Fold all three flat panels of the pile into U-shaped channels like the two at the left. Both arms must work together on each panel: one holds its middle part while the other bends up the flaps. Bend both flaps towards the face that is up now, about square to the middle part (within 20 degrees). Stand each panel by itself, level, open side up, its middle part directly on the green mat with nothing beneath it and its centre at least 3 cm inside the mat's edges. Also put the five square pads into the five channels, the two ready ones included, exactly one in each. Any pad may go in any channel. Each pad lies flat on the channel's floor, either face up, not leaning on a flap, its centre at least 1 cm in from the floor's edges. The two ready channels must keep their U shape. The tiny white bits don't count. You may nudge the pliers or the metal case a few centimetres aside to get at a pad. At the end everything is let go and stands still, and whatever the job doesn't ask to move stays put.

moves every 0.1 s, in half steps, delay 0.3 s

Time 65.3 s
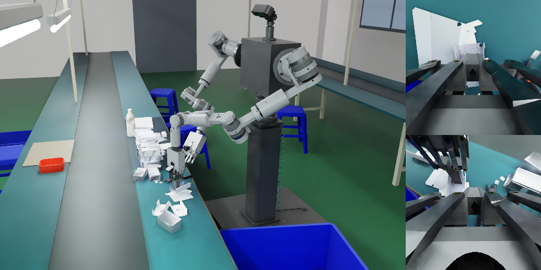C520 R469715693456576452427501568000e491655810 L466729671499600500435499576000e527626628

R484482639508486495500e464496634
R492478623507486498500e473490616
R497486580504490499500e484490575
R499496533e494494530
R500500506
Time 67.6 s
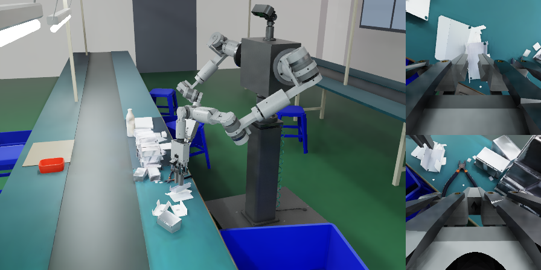C520 R464710729467582453418500558000e481654842 L470720670492599490431502572019e527626624

L506498502e504506499
hold
hold
hold
hold
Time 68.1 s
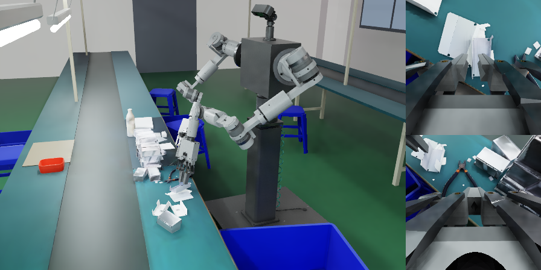C520 R464710729467582453418500558000e481654842 L474720671482597482428499569019e530630624

L497500501500498500509
L497502503500494500509
L497502503500494500506
L497502503
L497502501
L500502500
hold
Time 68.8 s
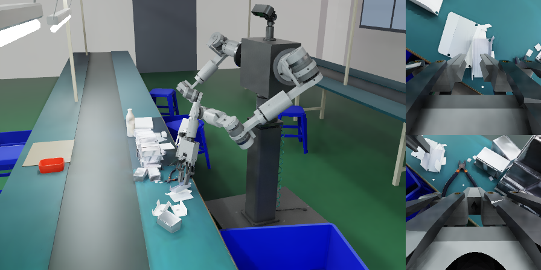C520 R464710729467582453418500558000e481654842 L474720671482597481426499567026e530630625

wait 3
L499514502e501502504
L500536500e502504507
L500538500e502504507
L501520498e501502504
L500504500
hold
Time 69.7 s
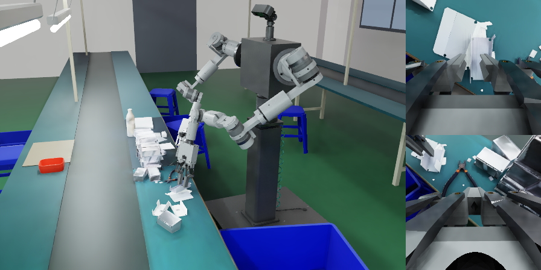C520 R464710729467582453418500558000e481654842 L473725671482597481426499567026e530630626

hold
hold
L503500499500498500473
L500500500500498500473
L500500500500500500485
hold
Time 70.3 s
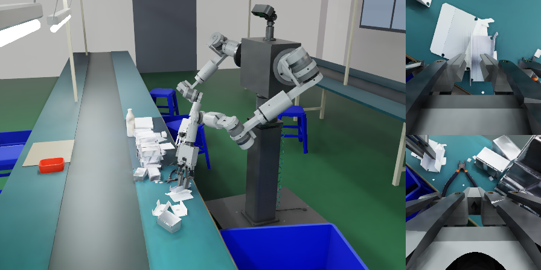C520 R464710729467582453418500558000e481654842 L473726671482597481426499567021e531631626

hold
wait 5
L500492500
L500484500
L498482499
L498482499
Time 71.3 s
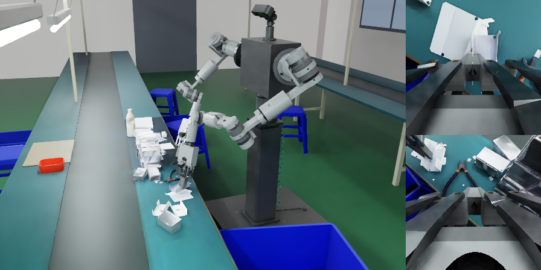C520 R464710729467582453418500558000e481654842 L473726671482597481425499567001e530631626

L500490500
hold
hold
hold
L494502500e498496506
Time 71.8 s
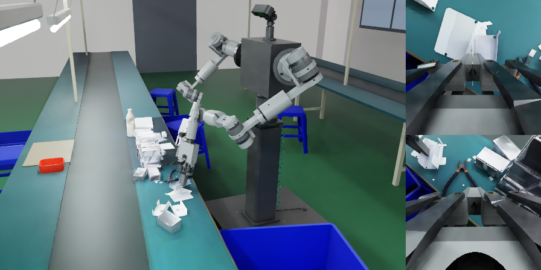C520 R464710729467582453418500558000e481654842 L473723671482597481426499567001e530629626

L475504499499504497499e490490516
L452508497499510496499e483480528
L434506495499510496499e478472537
L422502493501510498499e476468542
L412494490502510501499e478464543
L412488483501508503499e480464544
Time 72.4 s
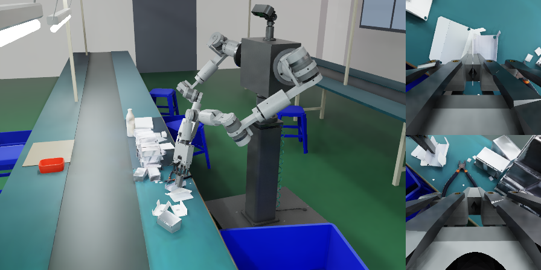C520 R464710729467582453418500558000e481654842 L466724670484597481429502570001e527627629

L421482484501506504499e483468541
L438482484501506504499e487474529
L462486493e493484514
L484494496e498496506
hold
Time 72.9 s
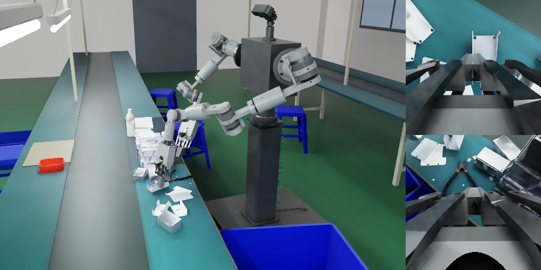C520 R464710729467582453418500558000e481654842 L445722666481597483435500576001e522618640

hold
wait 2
L502512501e502504501
L502532501e507506517
L500532500e507506522
L499514502e504504506
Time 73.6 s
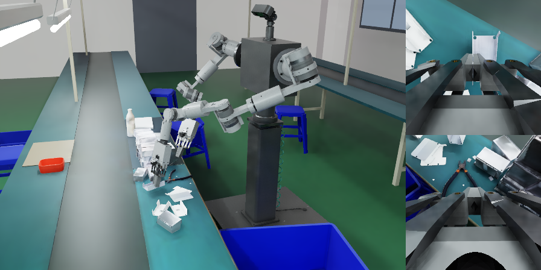C520 R464710729467582453418500558000e481654842 L441721665480597484436500577001e521616643

Le501504492
Le500506487
Le500506487
Le500506487
L500500500499500502515e499502485
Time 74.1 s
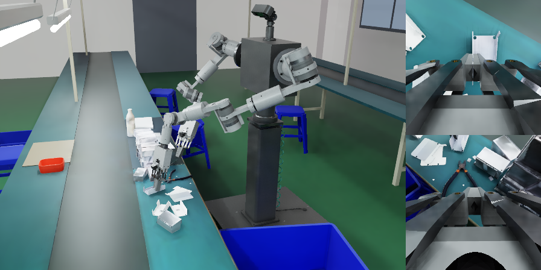C520 R464710729467582453418500558000e481654842 L441726665481597484436500577001e522616648

L500500500499500502515e499502485
L501500498500500500513
hold
hold
hold
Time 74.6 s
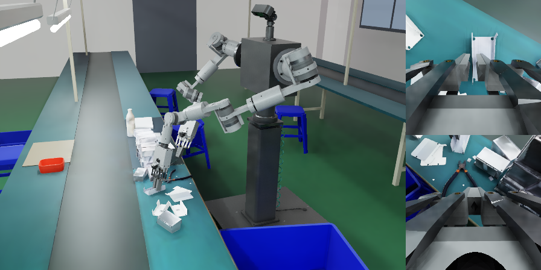C520 R464710729467582453418500558000e481654842 L441726666480597484436499577013e522616647

hold
hold
hold
L500470500
L500440500
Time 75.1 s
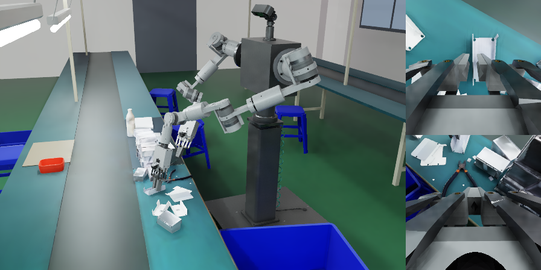C520 R464710729467582453418500558000e481654842 L441726666480597484436499577014e522616646

L497450497500502500485
L497470497500502500485
L498486499500500500493
hold
hold
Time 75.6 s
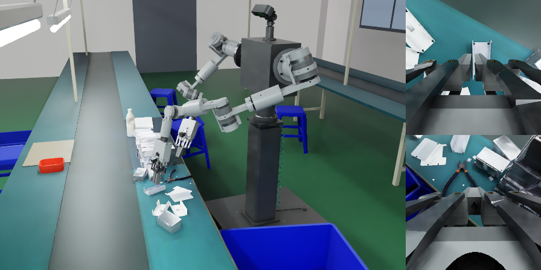C520 R464710729467582453418500558000e481654842 L441717666480597484437499577003e519613639

hold
L518512496502504494500e504510484
L562538486508514484500e515534452
L601556473514524473500e532558418
L614552462517528470500e543564409
L596536458516524478500e548558415
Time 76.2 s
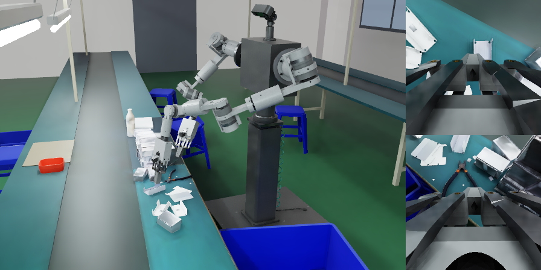C520 R464710729467582453418500558000e481654842 L445718665483598486439500579000e520614635

L559520466510514489500e536538441
L523506485504504495500e515516476
L503500497
hold
hold
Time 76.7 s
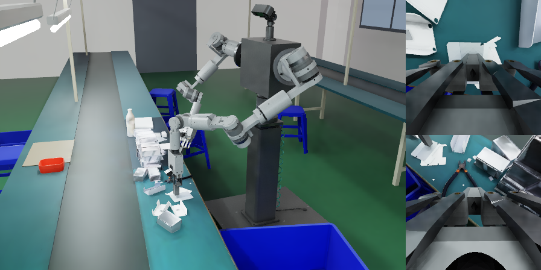C520 R464710729467582453418500558000e481654842 L467727656500600500456500590000e529627616

hold
L500502500
L498504499
L499504497
L499504497
L498504499
L498504499
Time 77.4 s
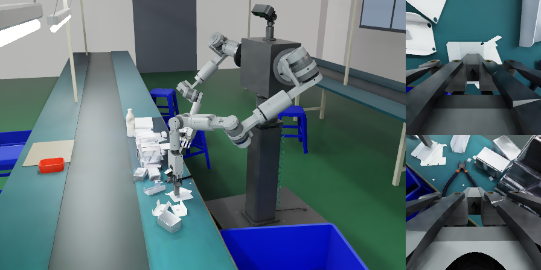C520 R464710729467582453418500558000e481654842 L467728656500600500457500590000e529627617

L500504500
L500504500
L500506500
L500504500
L500504500
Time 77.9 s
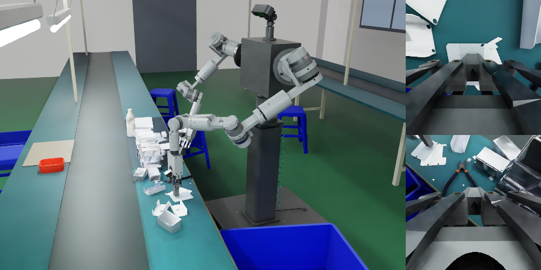C520 R464710729467582453418500558000e481654842 L466728656500600500457500590000e529627617

hold
hold
hold
hold
L500502500
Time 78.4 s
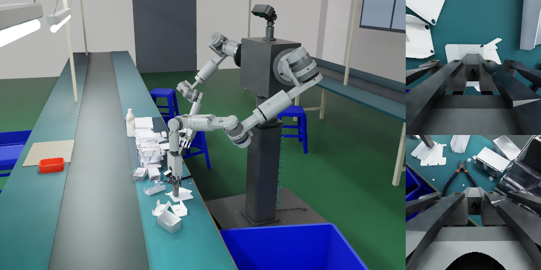C520 R464710729467582453418500558000e481654842 L466729656500600500456500590000e529627617

L500504500
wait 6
L500502500
hold
L500502500
hold
hold
hold
L500498500
L500496500
hold
L503500510500492500500
L504500518500484500500
L503500514500490500500
L504500512500492500500
L505500515500486500500
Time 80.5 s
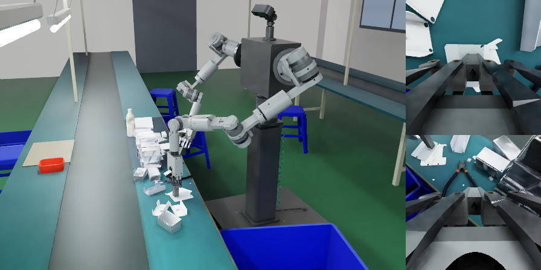C520 R464710729467582453418500558000e481654842 L466729657500600500452500588000e529628618

L503500516500488500500
L503500514500490500500
L503500514502490501500
L504502512502492501500
L505502510500492500500
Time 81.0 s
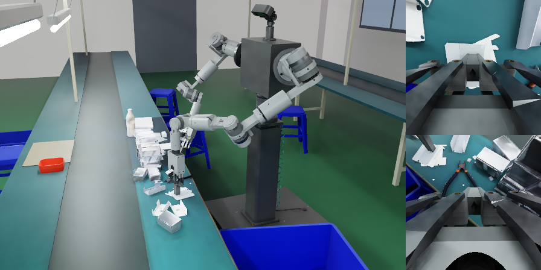C520 R464710729467582453418500558000e481654842 L467729661500600500443500582000e529628621

L502500511500492500500
L502500511500494500500
L504500508500494500500
L502500507500494500500
L502502507500494500500
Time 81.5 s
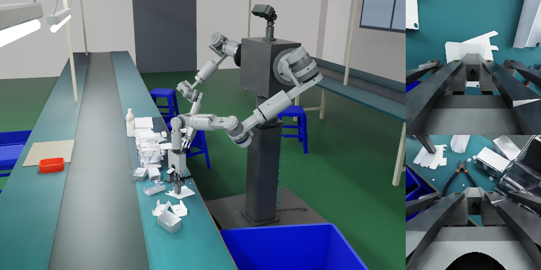C520 R464710729467582453418500558000e481654842 L468729664499600500437499578000e530629622

L502502507
L501500504500496500500
L502500505
L502500505500496500500
L501500504
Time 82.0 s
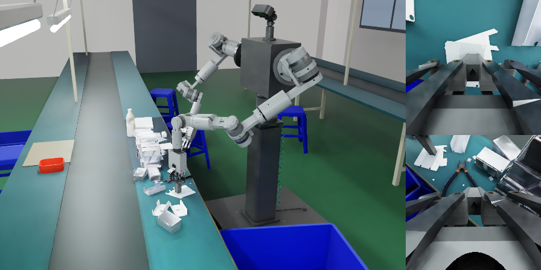C520 R464710729467582453418500558000e481654842 L468729665499600500433499575000e530629623

L502500505500496500500
L502500505
L501500504500496500500
L502500505
L502500505500496500500
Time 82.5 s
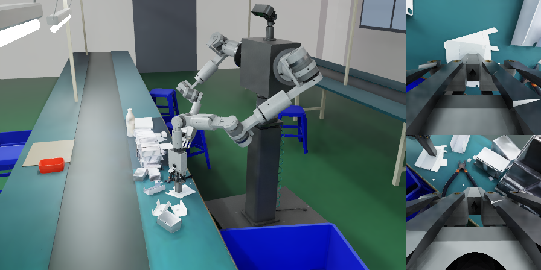C520 R464710729467582453418500558000e481654842 L468729666499600500431499572000e530630624

L501500504
L501500504500496500500
L501500504
hold
Le496492494
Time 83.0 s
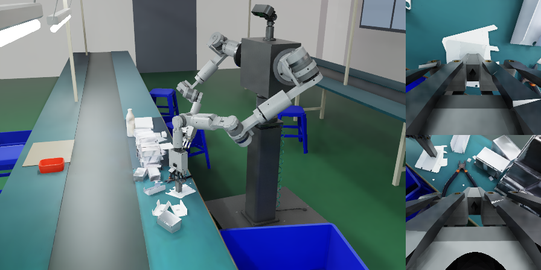C520 R464710729467582453418500558000e481654842 L469729668499600500429499570000e530630625

Le496492494
hold
hold
hold
hold
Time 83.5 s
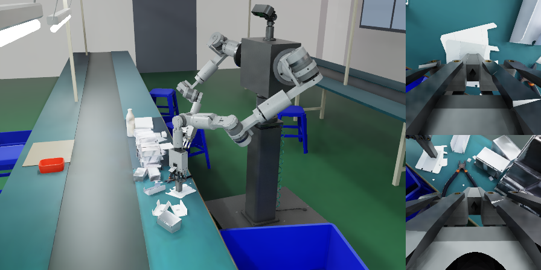C520 R464710729467582453418500558000e481654842 L469729668499600500428499569000e529629625

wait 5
L496500499
L494500498500496500500
L494500498
L494500498500496500500
L495500496
L496500499500496500500
L498500499
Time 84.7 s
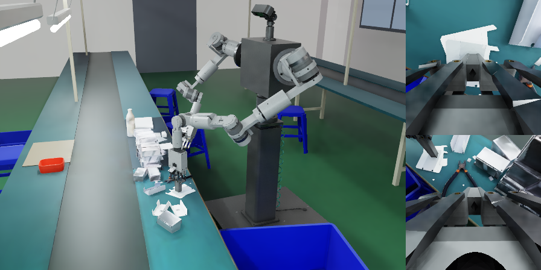C520 R464710729467582453418500558000e481654842 L468729668499600500426499568000e529629625

L496500499
L495500496500496500500
L495498496
L494500498500496500500
L494500498
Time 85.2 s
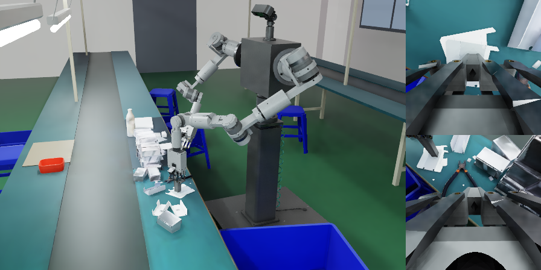C520 R464710729467582453418500558000e481654842 L467729668500600500425499566000e528628626

L496498499500496500500
L496500499
hold
Le495492492
Le495492492
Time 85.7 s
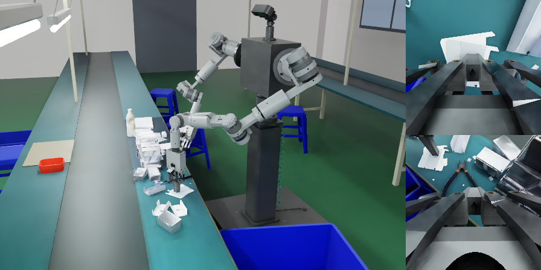C520 R464710729467582453418500558000e481654842 L466729667500600500422500563000e528628626

hold
hold
hold
hold
hold
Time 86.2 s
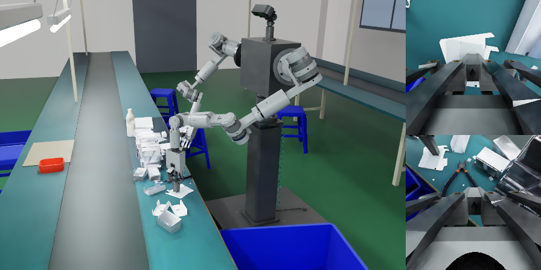C520 R464710729467582453418500558000e481654842 L466729667500600500422499563000e527627626

hold
hold
hold
hold
L500502500
L500504500
L500504500
L500504500
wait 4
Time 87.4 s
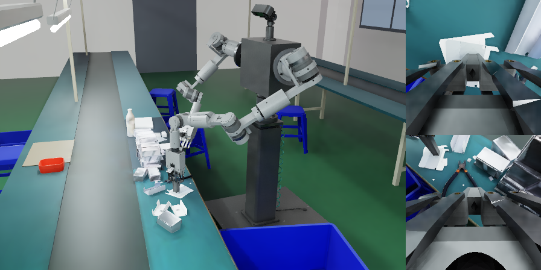C520 R464710729467582453418500558000e480654842 L466730667500600501422499563000e527627626

R500490500e489494496
R500470500e466480488
R498466499e462478486
R496484499e481488493
hold
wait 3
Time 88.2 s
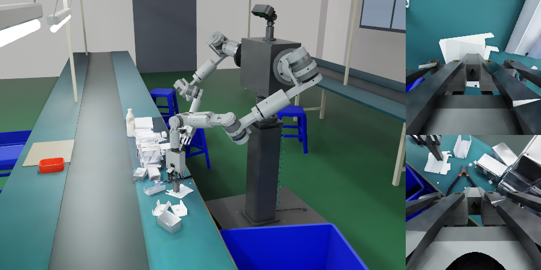C520 R465705728467582453418501557000e476651840 L466730667500600501422499563000e527627626

R500502494498502499500e503502492
R499508472496506499500e510508478
R496518445494512498500e518512456
R499528421491514497500e524514439
R505534404489516496500e533516427
R513538394489518496500e544514414
R523540385488516498500e553512406
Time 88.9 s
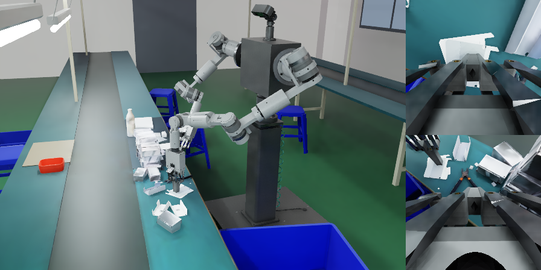C520 R464708720466581452422504563000e479653834 L466730667500600501422499563000e527627626

R534540383487512500500e557506406
R545536387489510502500e564500406
R554532392489508502500e567496409
R562526399490504503500e569490416
R564520411492500505500e566486424
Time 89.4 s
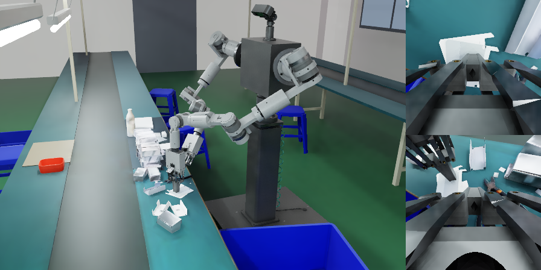C520 R469720691460576449434514573000e491656811 L466730667500600501422499563000e527627626

R562512423492498505500e559486438
R556508439494496504500e552486451
R544504456494496504500e538488467
R526502475e522492480
R510500491e509496493
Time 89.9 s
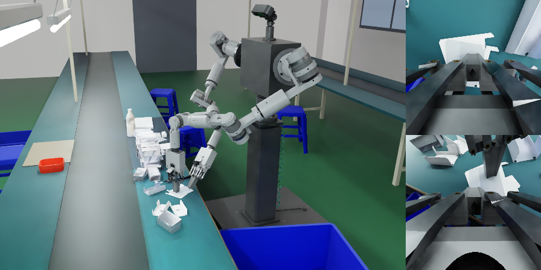C520 R484726668456570445435518574000e507653791 L466730667500600501422499563000e527627626

hold
hold
hold
hold
R499500502
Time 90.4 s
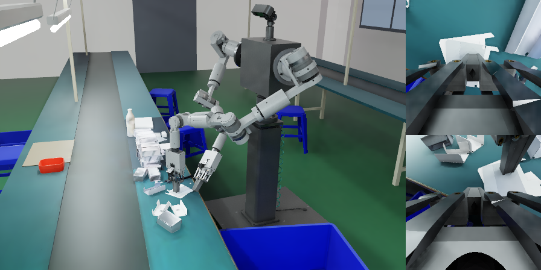C520 R488727663455569443434518573000e512652787 L466730667500600501422499563000e527627626

R497502503
R497502503
R497500503
R497502503
R497502503
R497502503
R497502503
R497502503
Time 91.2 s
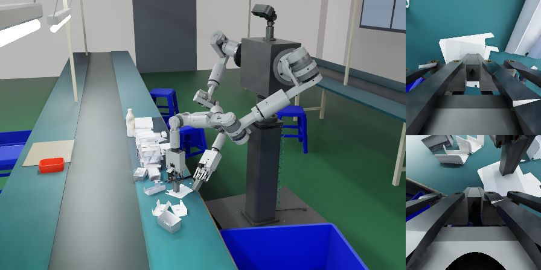C520 R488726664455568442434518573000e512652787 L466730667500600501422499563000e527627626

R497502503
R497502503
hold
R497502501
hold
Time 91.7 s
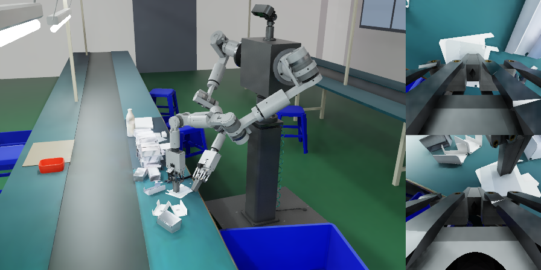C520 R487727664455568442434518573000e511652788 L466730667500600501422499563000e527627626

R500502500
R500504500
hold
R500502500
hold
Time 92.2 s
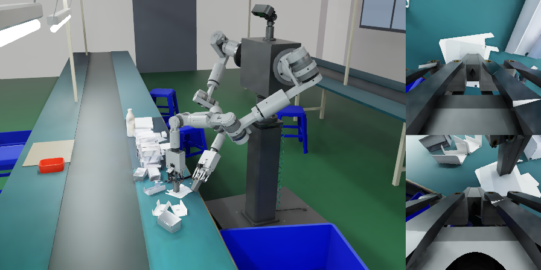C520 R486727664455568442434518573000e511652788 L466730667500600501422499563000e527627626

hold
hold
hold
R500502500
R502504501
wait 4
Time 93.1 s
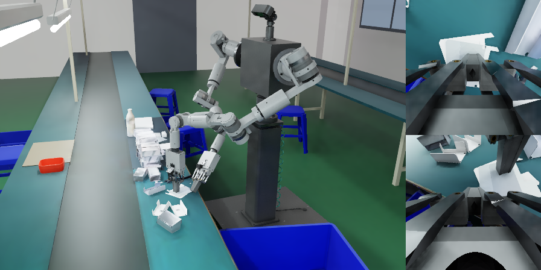C520 R486728665455568442434518573000e511652788 L466730667500600501422499563000e527627626

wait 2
R496500505
R493498508
R493496508
R494498506
R494500506
R493502508
R495502507
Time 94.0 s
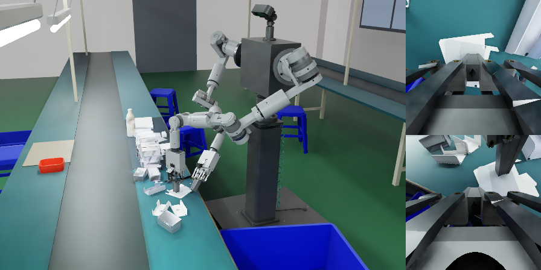C520 R486727665456568442434519572000e510653789 L466730667499600501422499562000e527627626

R495500507
R494496506
R494494506
R496494505
R496494505
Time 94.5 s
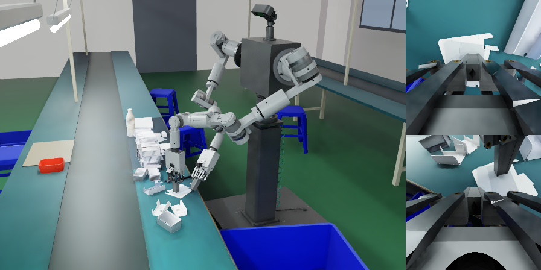C520 R485727666456568441434519572000e509654791 L465729668499600501422499562000e527627626

R494492506
R494492506
R494494506
R496498505
hold
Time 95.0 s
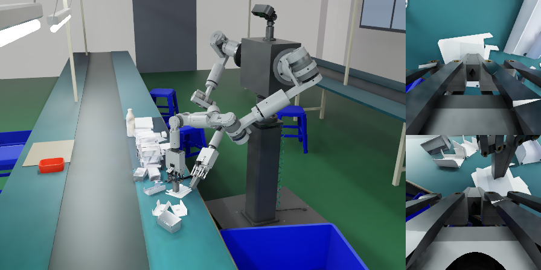C520 R485724667456568441433519572000e508654792 L465730668499600501422499562000e527627626

hold
hold
R503502491511494504500
R511504483521486507500
R507500488513490505500
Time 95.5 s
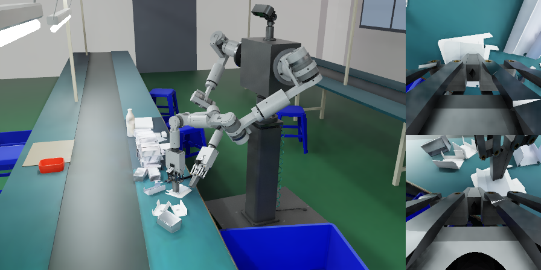C520 R484723668456568441434519572000e507654792 L465730668499600501422499562000e527627626

R505506493
R503516497
R496512505
R490504511
R487498512
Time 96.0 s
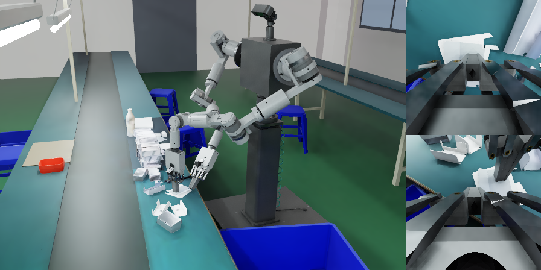C520 R484725666457572446428509569000e507651787 L465730668499600501422499562000e527627626

R488494510e501508515
R488492510e502508513
R492492510
R493490508
R491490507
